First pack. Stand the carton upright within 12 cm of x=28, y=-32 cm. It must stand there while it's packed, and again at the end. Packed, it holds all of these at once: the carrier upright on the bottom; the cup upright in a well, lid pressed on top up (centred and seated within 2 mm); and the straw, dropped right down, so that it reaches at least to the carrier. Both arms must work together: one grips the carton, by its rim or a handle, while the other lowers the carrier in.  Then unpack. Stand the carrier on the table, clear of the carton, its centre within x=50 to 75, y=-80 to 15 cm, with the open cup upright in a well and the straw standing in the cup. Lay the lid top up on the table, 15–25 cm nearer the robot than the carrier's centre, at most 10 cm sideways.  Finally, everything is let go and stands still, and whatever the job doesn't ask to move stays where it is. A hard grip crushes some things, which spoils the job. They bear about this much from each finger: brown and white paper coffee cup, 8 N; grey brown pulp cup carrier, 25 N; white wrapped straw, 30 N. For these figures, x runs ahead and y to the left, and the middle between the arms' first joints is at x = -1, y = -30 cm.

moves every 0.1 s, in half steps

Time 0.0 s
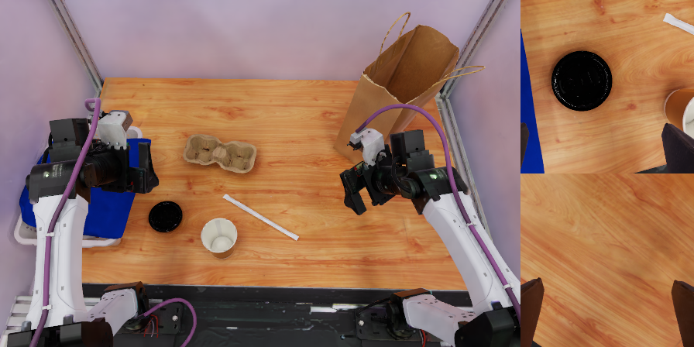C559 R557698356461578549581503559086 L434681358527575561596483478086

R471502505
R442506511
R416508517
R427502521
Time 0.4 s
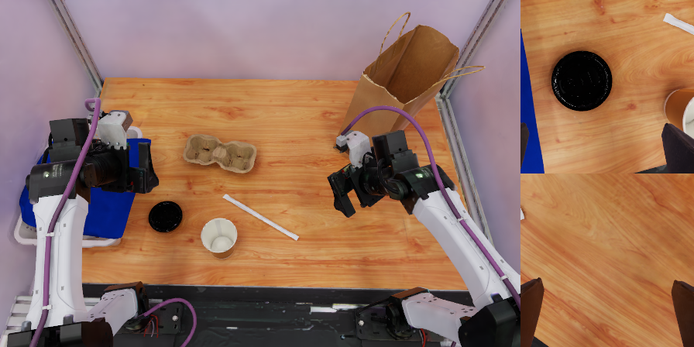C559 R550700355461581544579504561086 L434681358527575561596483478086

R429494529508506502500 L516476496500502488500
R426486536511508503500 L534454491500504479500
R406484540512504505500 L551430488502506470500
R423480538512504505500 L546432493504506470500
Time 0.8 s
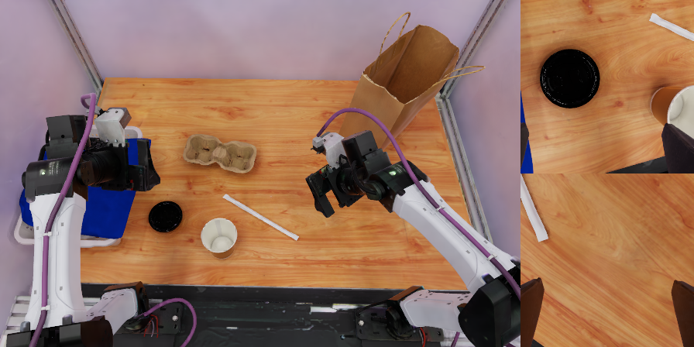C559 R539703356462582543578504562086 L437677358531573560595477478086

R422480540513506507489 L552428490504508466500
R419478540513508507489 L559430486502510462500
R399478541513506507492 L567418484502510458500
R416480534513504507500 L557430487504510466500
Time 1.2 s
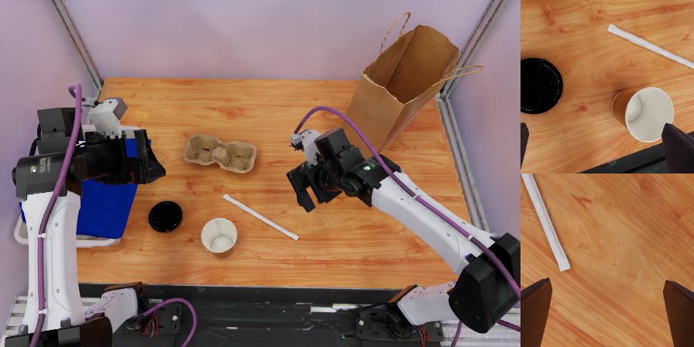C559 R528704359462582543578504562075 L443668357542567561591465477086

R418480533513506507500 L556430485501510465500
R416478534513506507500 L556430485500512463500
R398478538511504508500 L559420483500514459500
R415480533511504508500 L551432486503512464500
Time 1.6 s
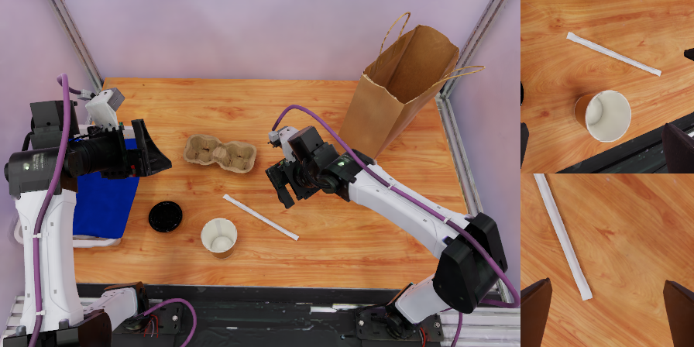C559 R517705362463582544578503562075 L448660356552561560584453474086

R418484529510504506500 L548434483502514462500
R415482528510504506500 L545434482502514462500
R396480532511502508500 L547424481503516460500
R415486524508502507500 L538434486504514466500
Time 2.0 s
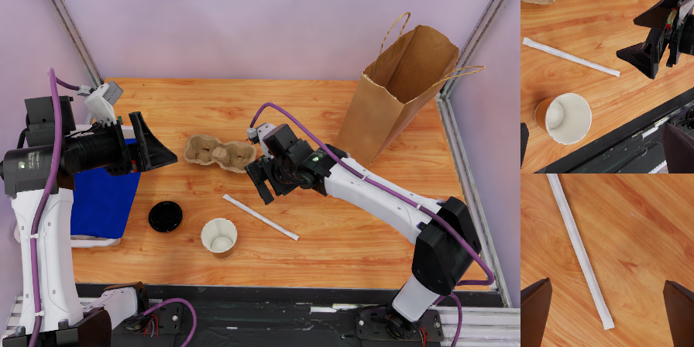C559 R505706365462581544578502562075 L454653354563553557575441471086

R417490520508502507489 L534436486501514465500
R416488521508502507489 L533438484500514463500
R397486524510500506492 L533430484502516458500
R414488517508500507500 L528440485504514466500
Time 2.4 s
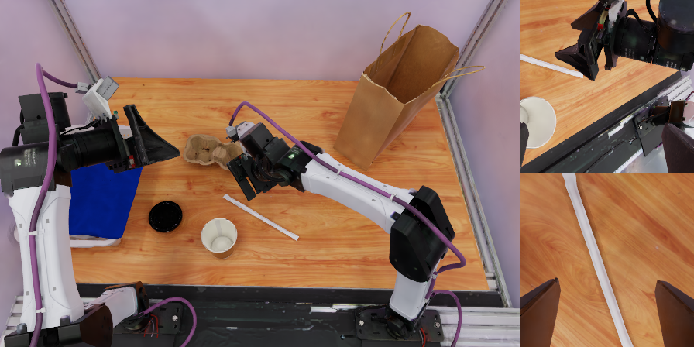C559 R494707368461581545577502563065 L457648353572544553565430470086

R418494513507500505500 L533436482506516465500
R419496510506500503500 L539432479506516465500
R401492515507498505500 L544428476506518460500
R418496508506498503500 L537438475507516467500
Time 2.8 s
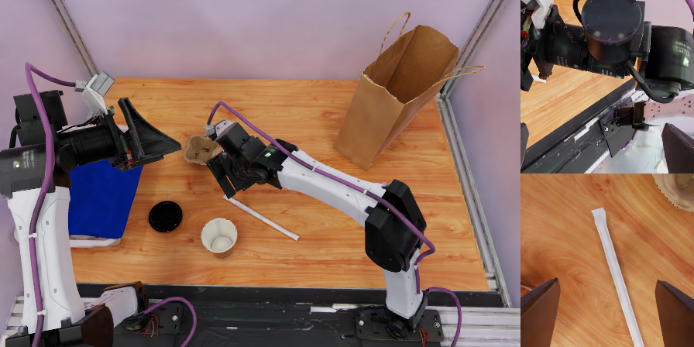C559 R482708370459579545576502565065 L461641351579534551554421469086

R423506501504496503488 L545442469504518466500
R424508498504496500488 L553444464503520464500
R406506503505494502492 L563442461501522461500
R424504498505494502500 L549448469503516469500
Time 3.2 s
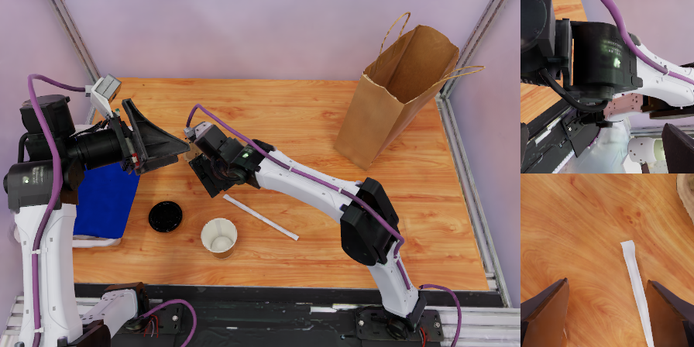C559 R470711371458579544574502567053 L468637347586522546539414468086

R429516487503490501491 L554442466503516469500
R432522480503486501491 L560442463501516468500
R417520482506482503493 L570448457498518467500
R425518479506484503500 L552452469501510472500
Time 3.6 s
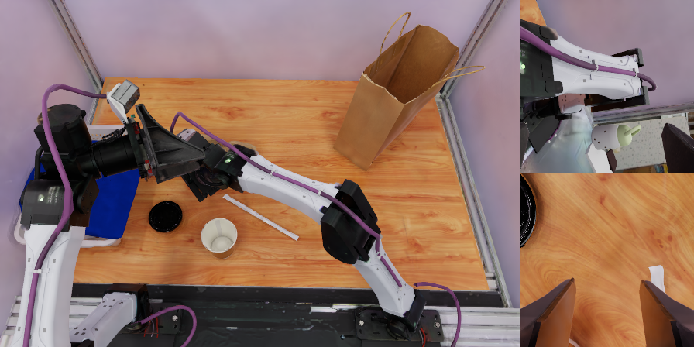C559 R462716369457580542571501571044 L477632339593511536524409467086

R432518476506482503489 L542450481503502476500
R441508480506482506489 L535456490502500478500
R441500484507482508492 L536462487502500478500
R442498486507482508500 L532468492501500481500
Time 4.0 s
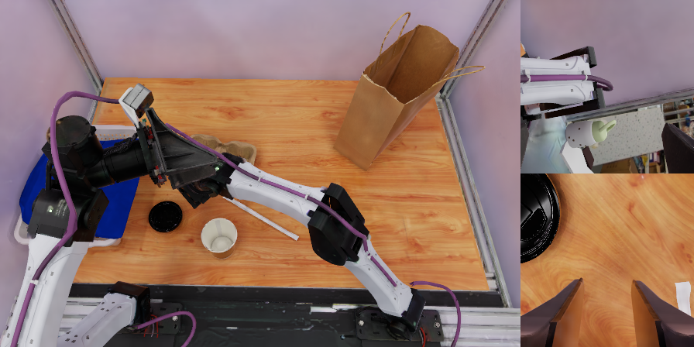C559 R457721367455581539566500575034 L483628334595503531514406468086

R444498485507484508500 L525472496502498483500
R448496485507486508500 L520470498504496486500
R454494486505486509500 L517474498505496488500
R455492488505488509500 L514476497505498488500
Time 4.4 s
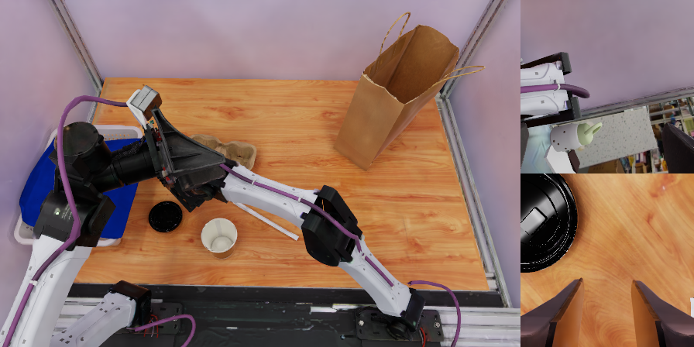C559 R453723366454581537563500578034 L487626333595499531509405469086

R455492488506488511500 L514478497505498488500
R455492488508488510500 L513478495503498489500
R458492486507490508500 L510478497504498491500
R462490489507490508500 L504480500505498493500
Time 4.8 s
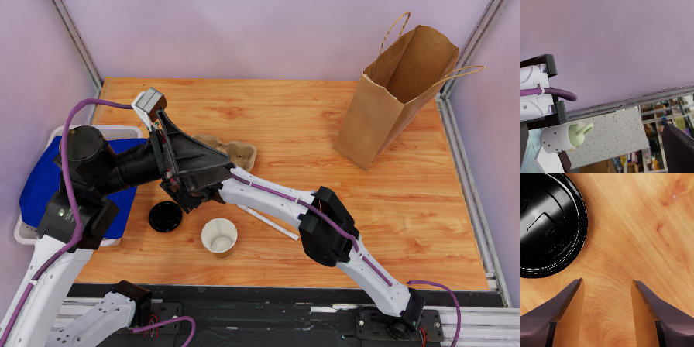C559 R451724365452580536561500580034 L489625332595496530506405470086

R466488491505492509500 L501484502506496494500
R471484493505494509500 L501486502507498496500
R472482495505494509500 L501488502507498496500
R472482495505494509500 L500488500507498496500
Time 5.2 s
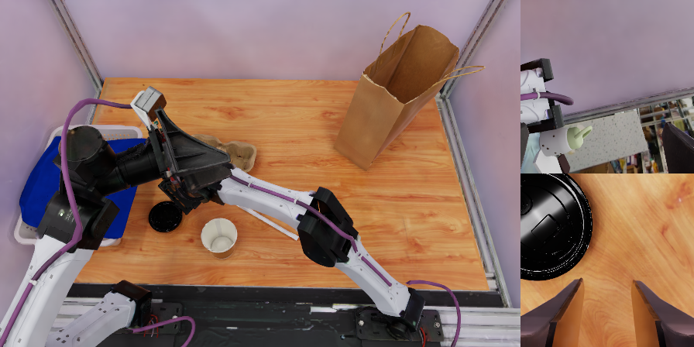C559 R450724365451580536560500580034 L489624332595495531505405470086

R475484496505496509500 L500488500507498496500
R481490494503496505500 L500492500
R489496497
hold
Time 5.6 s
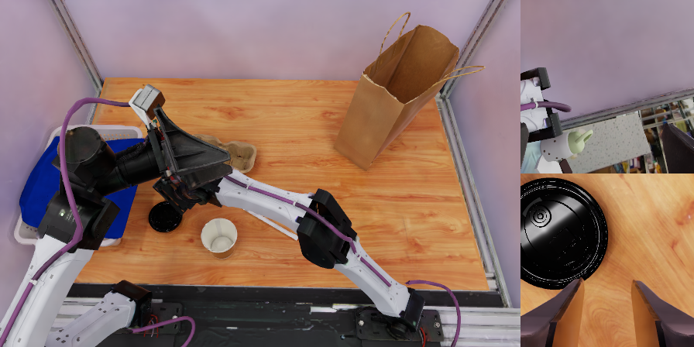C559 R447722364448577536558501582034 L489623333595493532504406467086

hold
R507504501
R507504501
R507504501
R507504501
R507504501
R507504501
R507504501
R506504499
R505504502
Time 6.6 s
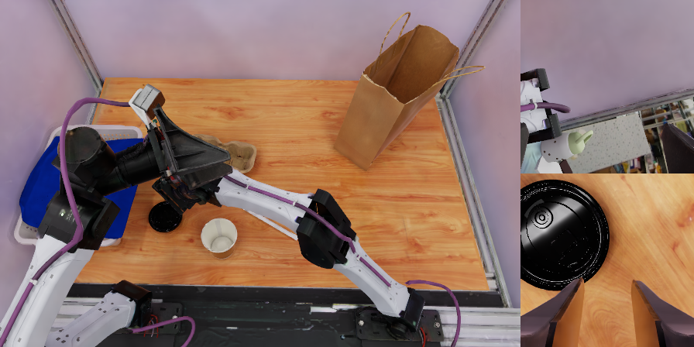C559 R447722364448577536558501582034 L489623333595493532504406467086

R504504500
R503502501
R503502501
R503502501
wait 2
R483522511
R463540520
R456558524
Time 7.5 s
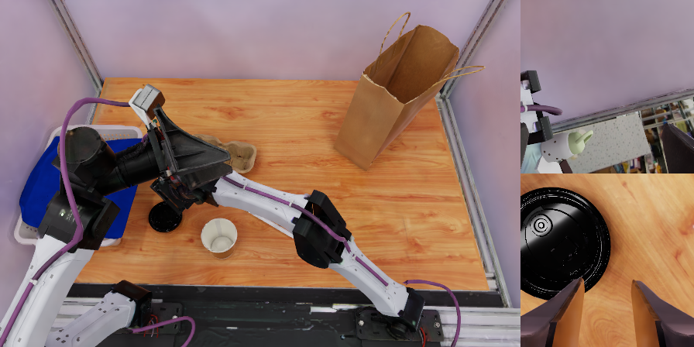C559 R444725365448577536558501582034 L489623333595493532504406467086

R461566521
R483560511
R487538509
R487508509504500507500
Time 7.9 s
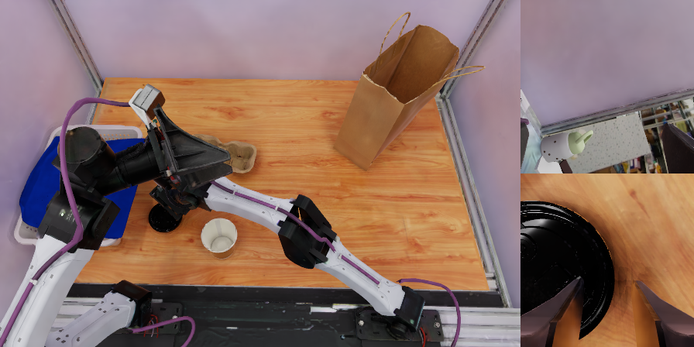C559 R442737366451580534558501582034 L489623333595493532504406467086

R485496510505500509500
R487490509505500509500
R489488508504500507500
R490488508503500505500
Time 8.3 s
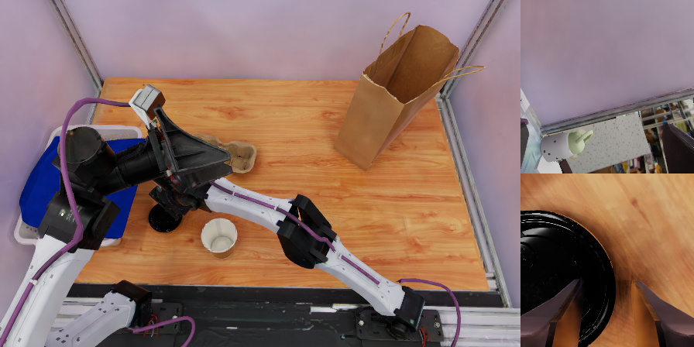C559 R441738367450579535557501582034 L489623333595494532504405468086

R493488504
R493488504502500504466
R493488504502500504466
R496488505504500503478
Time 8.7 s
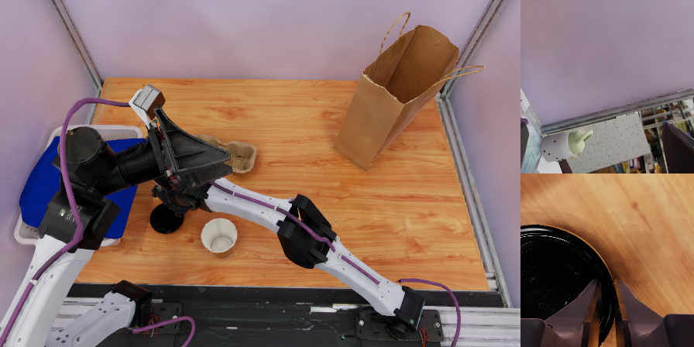C559 R440738367449579535557501582011 L489623333595494532504405468086

R497490504503500501489
R497492504503500501489
R497492504503500501489
R499492503
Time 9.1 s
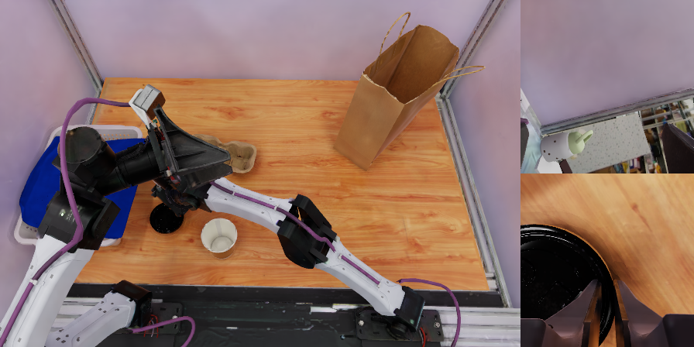C559 R440737367449578535557501582011 L489623333595494532504405468086

R499494503
R510488501
R520484503
R530480502
R538478499
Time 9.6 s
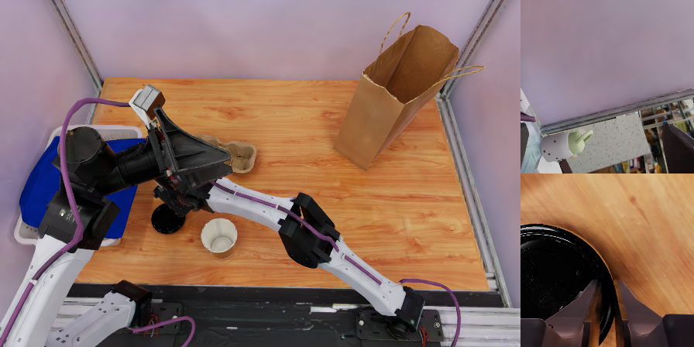C559 R442737367449578535557501582011 L489623333595494532504405468086

R534448500501500502490
R527418503501500506490
R515394503501500511490
R529386503498498517490
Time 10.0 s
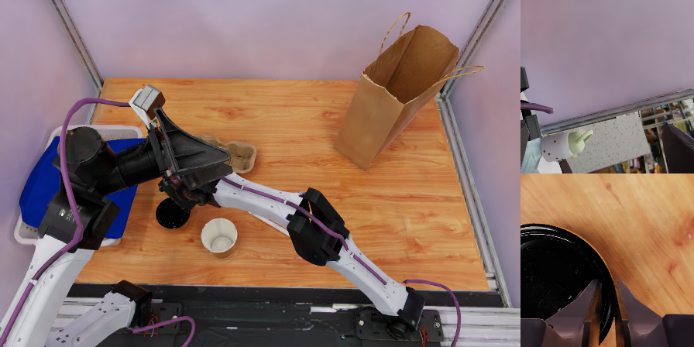C559 R446730368448577537558500582011 L489623333595494532504405468086

R541388505496496525490
R554394507494494531490
R536418508497494527490
R525416509498492533490
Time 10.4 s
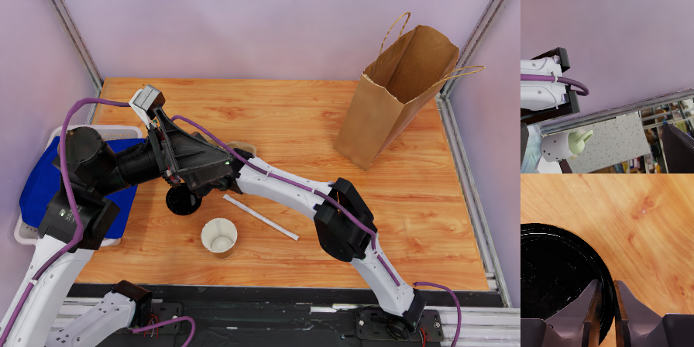C559 R455716372441572536559507581011 L489623333595494532504405468086

R522422506498490538490
R536424499494488540490
R521430497498490533490
R520410507501490538490
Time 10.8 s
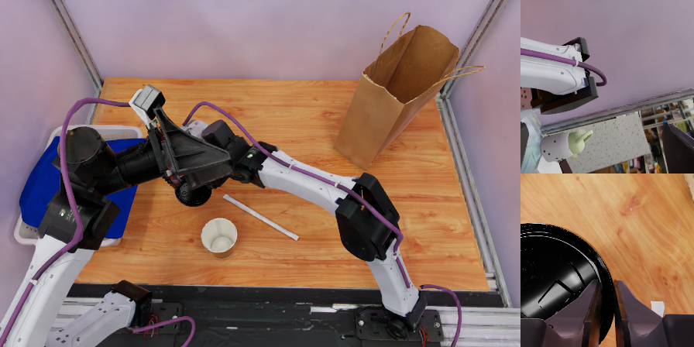C559 R462709374432565534556515581011 L489623333595494532504405468086

R521406505500490541490
R535412497495488541490
R541404496494488544490
R543394499495490549490
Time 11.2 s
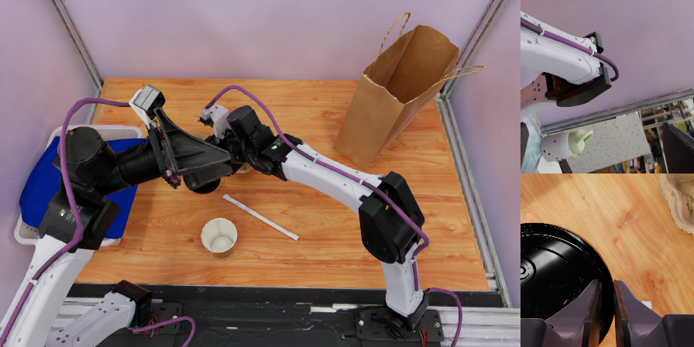C559 R468699377422554533551524582011 L489623333595494532504405468086

R537398493496488548490
R535398481495486549490
R533400473495484549490
R533408468494484547490
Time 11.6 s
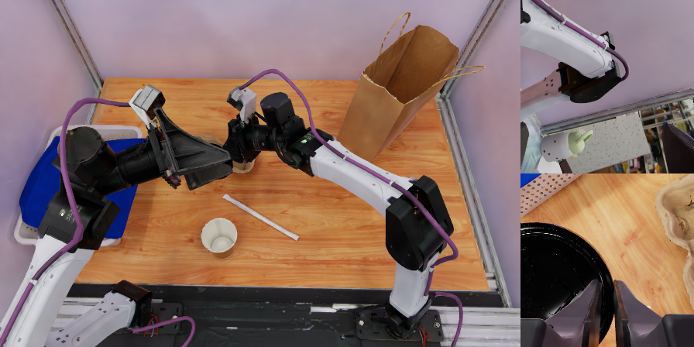C559 R476686379413538531545534583011 L489623333595494532504405468086

R533404464495486549490
R534402458496486548490
R533408457495486546490
R532404450497486545490
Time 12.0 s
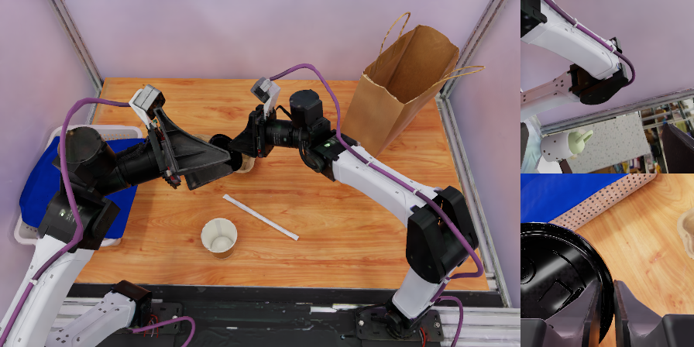C559 R482674376407520529535543583011 L489623333595494532504405468086

R532402446496486548490
R531412444496486543490
R533412439496486543490
R532412434496486543490
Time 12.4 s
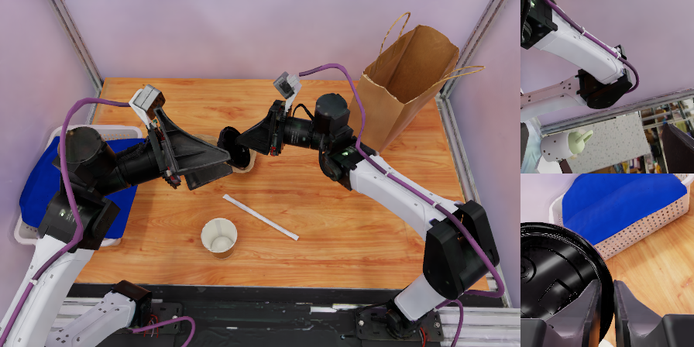C559 R487662370404502527524549583011 L489623333595494532504405468086

R534418433495486541490
R534418429496486543490
R534418429496488543490
R533424427495488541490
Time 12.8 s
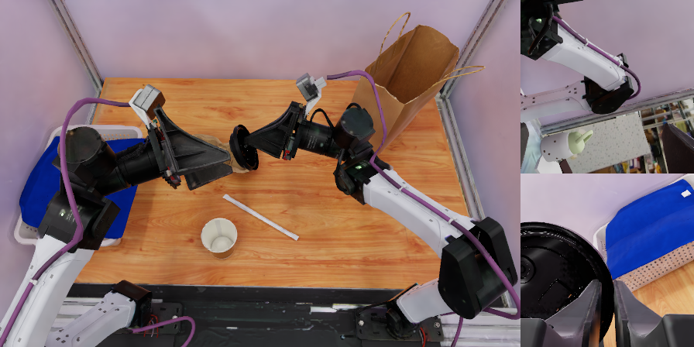C559 R492650362404484523511553584011 L489623333595494532504405468086

R535422426495490541490
R536422428497490540490
R537430434496492539490
R527448453494494531490
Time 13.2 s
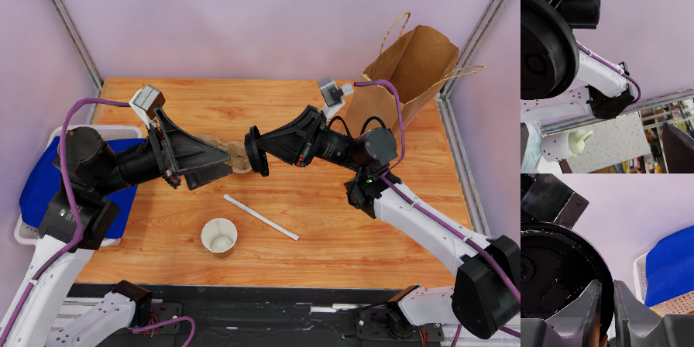C559 R497638352408466519498553585011 L489623333595494532504405468086

R522460461494496526490
R517470468491496521490
R515478469490496519490
R512480468491496516490
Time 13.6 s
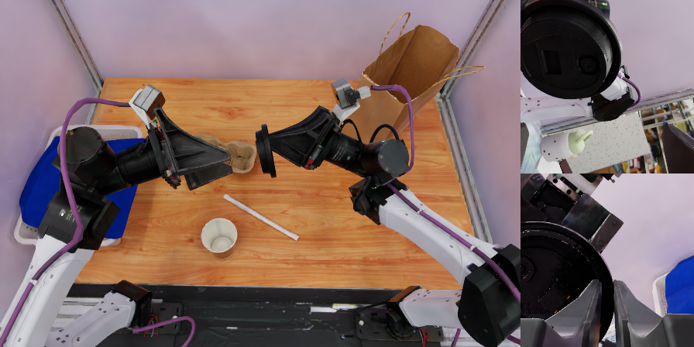C559 R500632348412457519493552585011 L489623333595494532504405468086

R510486472491496516490
R505492477491496512490
R503496480490496510490
R503498480491496509490
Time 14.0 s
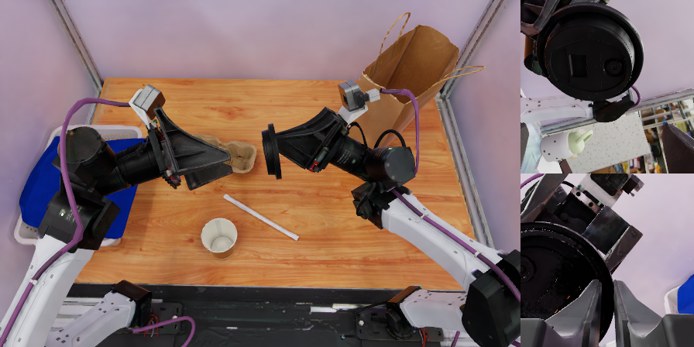C559 R502628346414452518489552585011 L489623333595494532504405468086

R503500480491496509490
R503502480491496509490
R500506487489496506490
R497510490490496503490
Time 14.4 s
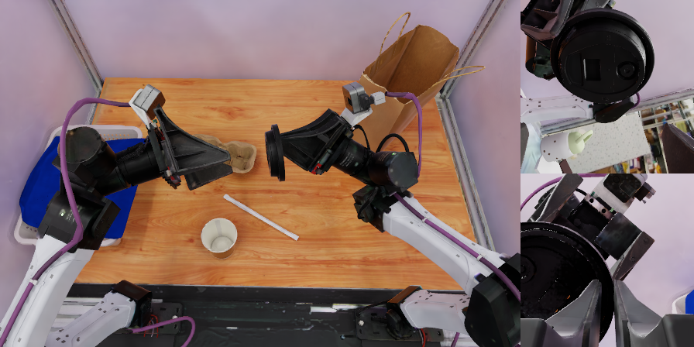C559 R503626344416449518487551585011 L489623333595494532504405468086

R496512493489496501490
R494514494491496500490
R494514494491496500490
R494516494491496500490
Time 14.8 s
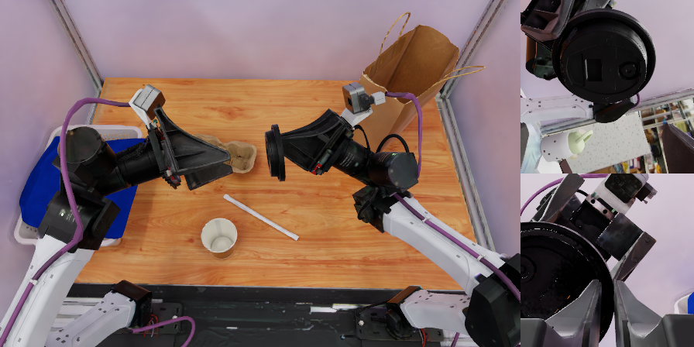C559 R503626344416449518486552584011 L489623333595494532504405468086

R495514496493496499490
R498510496
hold
hold
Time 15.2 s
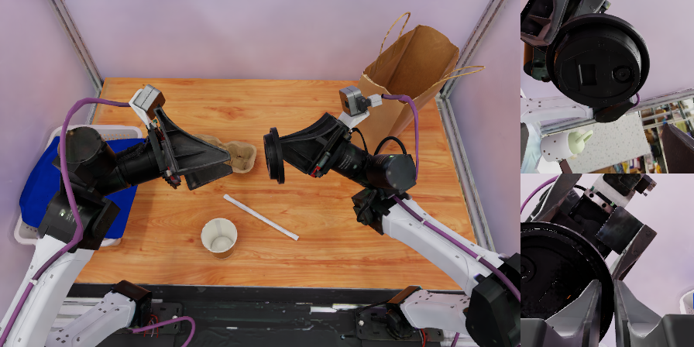C559 R502628343416450519485555582011 L489623333595494532504405468086

hold
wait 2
L524502503500506500500
L546502505501512497500
L561502508501514497500
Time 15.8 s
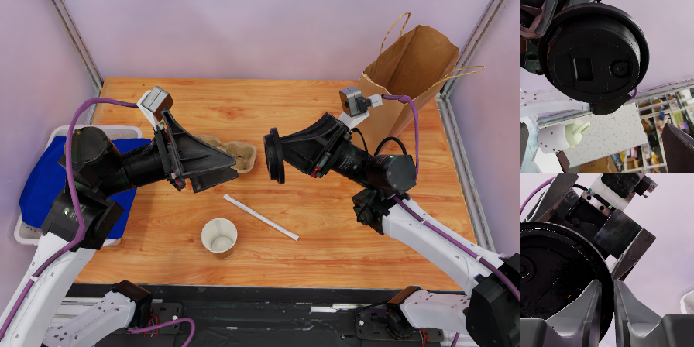C559 R502628343416449518485555582011 L493623331596494526502405468086

L562500521503508496500
L543496524
L533486518506498494500
L526480513508496493500
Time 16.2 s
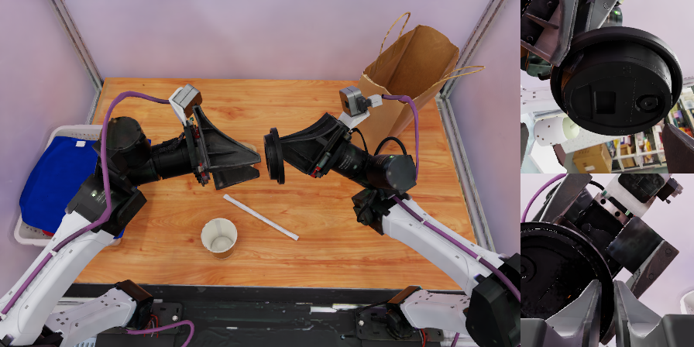C559 R502628343416449518485555582011 L501627333598496522503404471086

L523476508510496492500
L522476511509496495500
L517474511509494495500
L516472512509494495500
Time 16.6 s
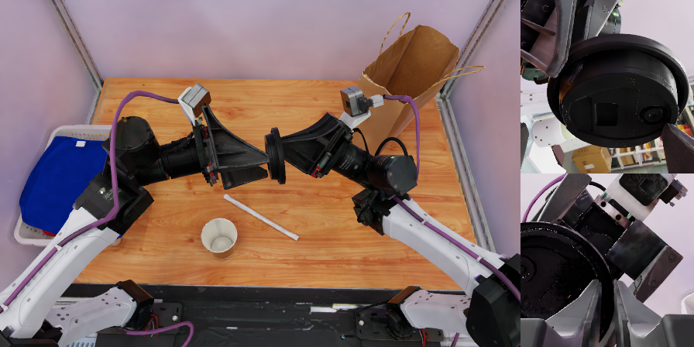C559 R503627343416448518485554583011 L504626333598495520502404471086

R496504502 L518476513509494495500
R496508505 L515478515509492495500
R494512506 L510478515509492495500
R493514508 L507482517507492496500
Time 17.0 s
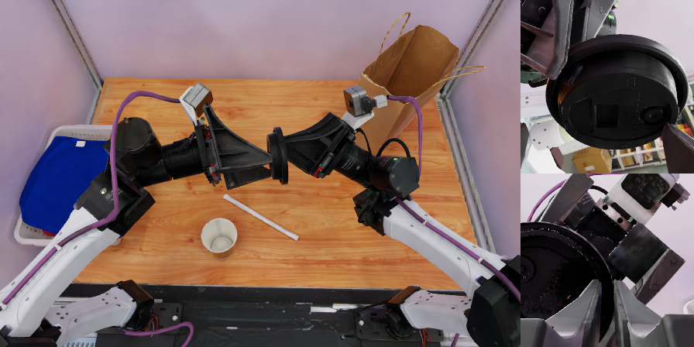C559 R504626342417447518484553583011 L505625332598494521500405470086

R491516509495500496490 L507484517507494496500
R491516509497500495490 L507484517505494497500
R490518508496500493490 L506486515505494497500
R489520506496498493490 L505488513506494499500
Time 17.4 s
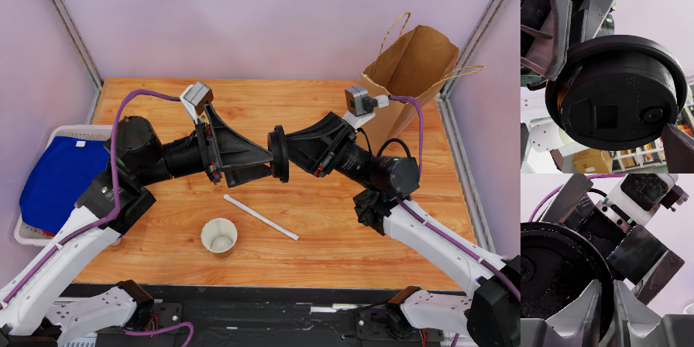C559 R504625342418446519484553583011 L505624333598493521500405469086

R489520506496498493490 L507488512506494499493
R489520506496498493490 L512488514506494499493
R489522506496498493490 L512490514504494500476
R489522506496498493490 L510496515504494500480
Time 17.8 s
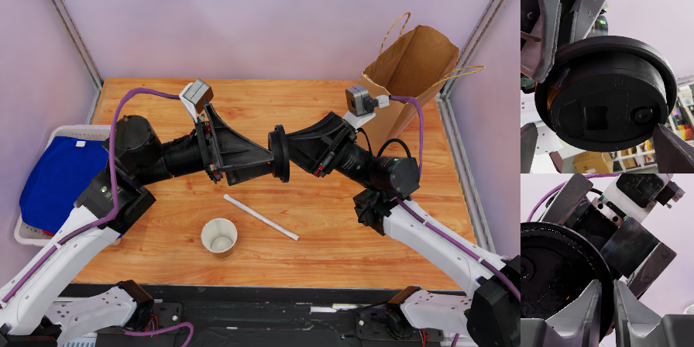C559 R504625342418445519484553583011 L506622332597492521499405467068

R489522504497498490490 L509500516503494501486
R487522505497498490490 L510510518
R487522505497498490490 L509510516
R489522504497498490490 L509510516
R489522504497498490490 L509508516
R489522504497498490490 L509508516
R489522504497498490490 L509508516
R489522504497498490490 L509508516
R489522506497498490490 L509508516
R487522505497498490490 L509508516
R488522507497498490490 L509508516
R489522506497498490490 L509508516
R489522506497498490490 L509508516
R489522504497498490490 L501510515
R489522506497498490490 L494510515
R489522506497498490490 L492510514
R487522505497498490490 L488510511499496503511
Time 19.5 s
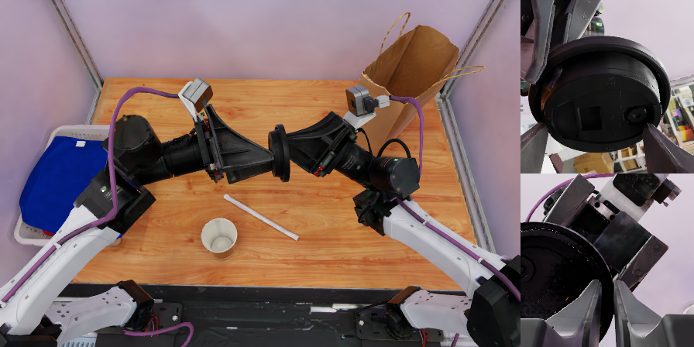C559 R504625343419445519484553583011 L506622333597491521499406467062

R489522504497498490490 L486514512499496503511
R489520504498498492490 L483514511499496503522
R490516503499498494490 L482512505501498502514
R494510501 L485508501501500502510
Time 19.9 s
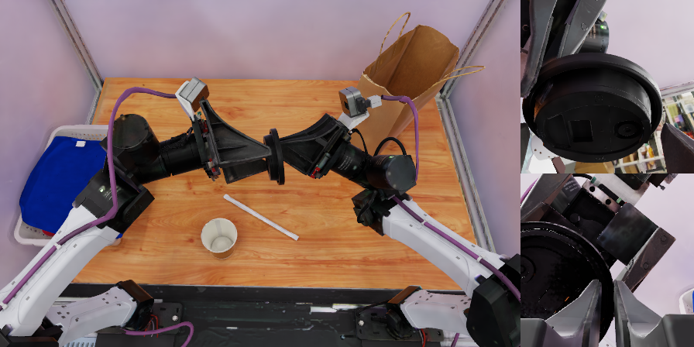C559 R502629343415451519486555582011 L504623335597492524500405468085

R503496501 L488506500
R508486498501502506490 L491504496
R508484498502502508490 L493504495
R508484498501502506490 L493504495
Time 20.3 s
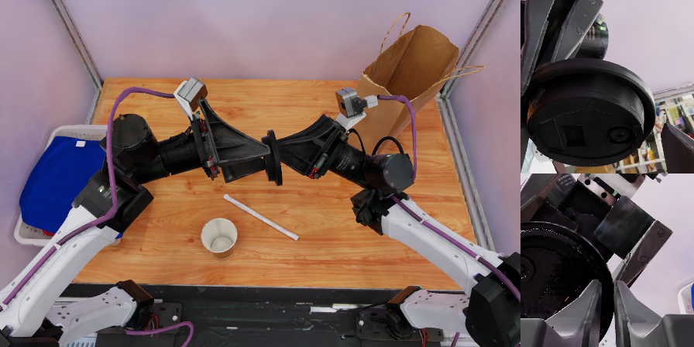C559 R502630343414452518486556582011 L504623335597492525501405468085

R508484498501502506490 L493504495
R508486498501502506490 L493504495
R506486499 L495504496
R506490499 L496504497
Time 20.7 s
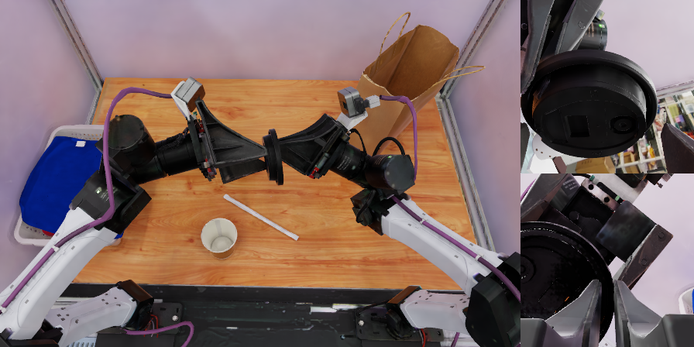C559 R502629343415450518486555582011 L503623334597492524500405467085

R504492500 L500506500
R502496499 L501506502
hold
hold
